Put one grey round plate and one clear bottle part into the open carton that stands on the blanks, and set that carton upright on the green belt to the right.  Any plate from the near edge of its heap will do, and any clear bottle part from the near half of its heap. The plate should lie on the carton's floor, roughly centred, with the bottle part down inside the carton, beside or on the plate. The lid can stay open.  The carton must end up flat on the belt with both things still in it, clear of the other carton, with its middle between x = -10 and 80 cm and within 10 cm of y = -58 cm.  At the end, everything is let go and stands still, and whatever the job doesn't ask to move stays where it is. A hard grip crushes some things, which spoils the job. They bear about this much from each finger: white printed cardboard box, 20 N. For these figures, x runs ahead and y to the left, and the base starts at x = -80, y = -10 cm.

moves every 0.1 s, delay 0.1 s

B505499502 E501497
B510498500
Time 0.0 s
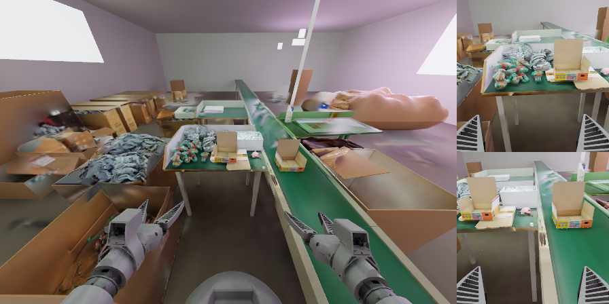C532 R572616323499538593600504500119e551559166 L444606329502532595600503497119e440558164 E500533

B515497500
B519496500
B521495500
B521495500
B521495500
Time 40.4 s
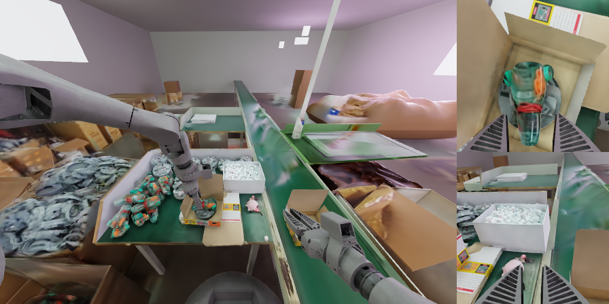C532 R557617328479541589598507520022e558569172 L466636352512599504524501403058e412494307 E500533

R472499509498487501500e530529520 L487464496500493500500e482488480
R474500508498488501500 L486466497501493500500e482490480
R474499507499488500500 L476478496500491500500
R473500507499487500500 L468485499500489500500
R475500507498488500500 L466489500500489500500
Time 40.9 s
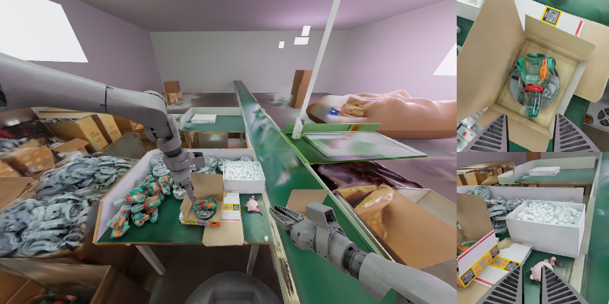C532 R543617332459543581591510541021e570581181 L458622352511599506536502407058e405489298 E500533

R475500507498488499500 L467491501500490500500
R474499507499487499500 L464494501500490500500
R475499507499487499500 L465495501500490500500
R474500507499488498500 L465495501500489499500
R473500506499487497500 L463495502500489499500
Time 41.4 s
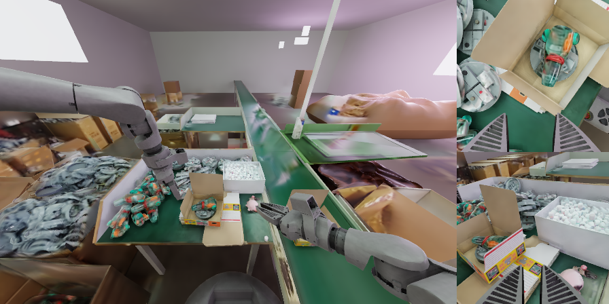C532 R531617335444546568580510559021e582592198 L441620352510599508551502414058e397490290 E500533

R474499505499488497500e527512543 L465495502500489500500e490499485
R476499506499488496500 L466495502500489500500e493498486
R476500506500488495500 L465493505501490500500
R477499506500488495500 L466494504501490499500
R477498505500488495500 L466495502500489499500
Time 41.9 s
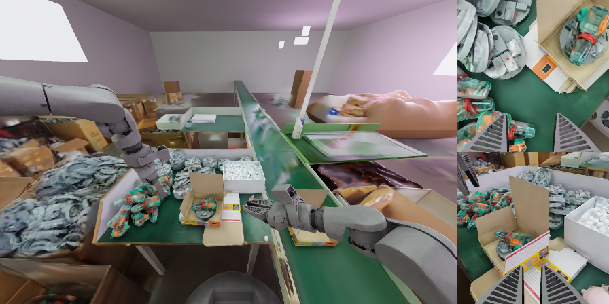C532 R517618337433551554566508574021e593598220 L424619354508599510566502424058e391491283 E500533

R478498506500489494500 L464495501500489500500e496498489
R480498506501490494500 L465496501500490500500e498495491
R477497506501488492500e515492561 L483493505501494499500
R472498505501485490500e514487573 L497494504
R476496512503485488500 L502498500
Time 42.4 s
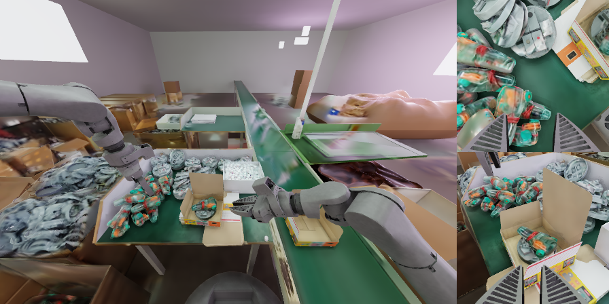C532 R503619336429559537549504587021e599597246 L410618355507599511576502435058e389491279 E500533

R475493513503486489500 L502498500e505492501
R473493512503486489500 L502498500e505491501
R472493511504486489500 L501495504
R473496515504487488500
R472500516504488487500e483450573 L500501498
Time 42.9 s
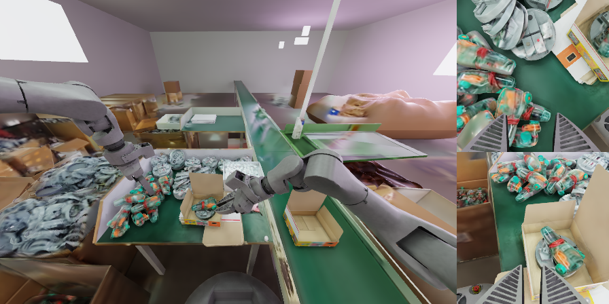C532 R488621336434573518523496597021e598587281 L410617356507599511576502435058e390489279 E500533

R473506516504492488500e476457560 L500501498
R475509515503495490500
R477512509502495491500
R485506505501497495500
R490506503501500497500
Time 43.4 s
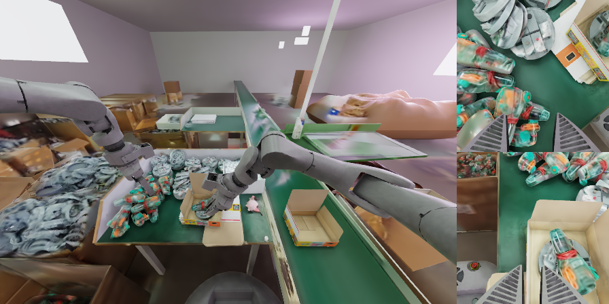C532 R476628339447584512509492599021e587572304 L410617355507599511576501435058e391489279 E500533

R493514500500501496500e490493508
R494514499499500496500e489493508
R493508503
R494508501500500498500
R495508500
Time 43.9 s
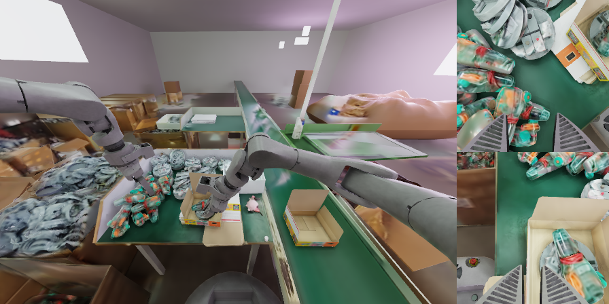C532 R473633339452587511509492599021e582569308 L410617355507599511576501435058e391489279 E500533

R497507499e498489507
R499506499500501498500e501486508
R498500506
R496502504
R497505500
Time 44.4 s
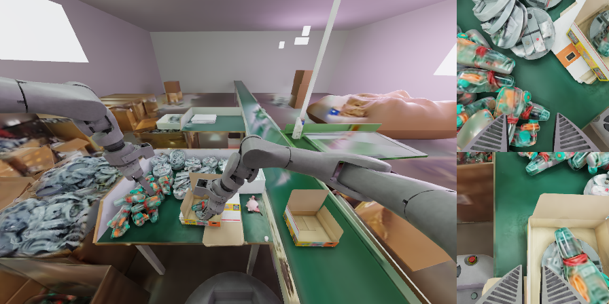C532 R472637339454588512510492599021e580566310 L410617355507599511576501435058e391489279 E500533

R498503501500500499500e501485508
R499502500e502484508
R498495507
R499498502
hold
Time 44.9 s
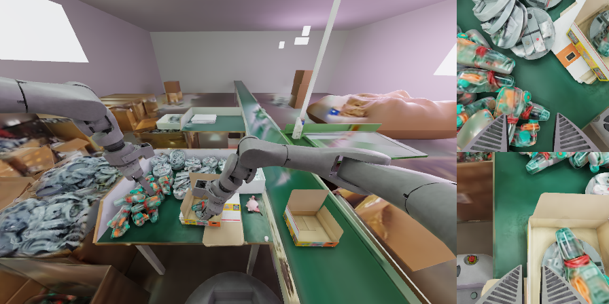C532 R471638339455588512510492599021e580563312 L410617355507599511576501435058e391489279 E500533

hold
R498512500
R496521500
R495523499
R496514498e502493503
R497511498e503490504
